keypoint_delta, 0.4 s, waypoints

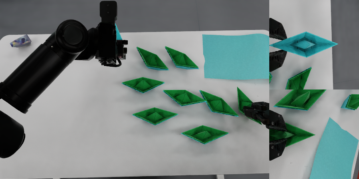R 408 815 301, -22 81 55, 93 0 37, 18. L -75 732 463, 0 91 41, 100 0 0, 22. Camera 857, 0 91 42, 100 0 0

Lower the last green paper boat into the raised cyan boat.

R481378498501500498492500497 L469500463533500472549500504
